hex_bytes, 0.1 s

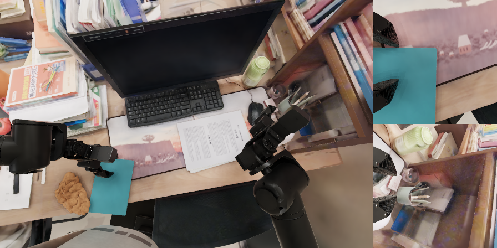R 321 565 187, 61 53 59, 70 0 -71, 35. L -303 764 17, 25 95 -19, -11 -17 -98, 58. Camera 780, 1 97 25, 100 -1 0

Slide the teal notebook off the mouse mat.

8008008008008008009D87FD87D8108008008005F9
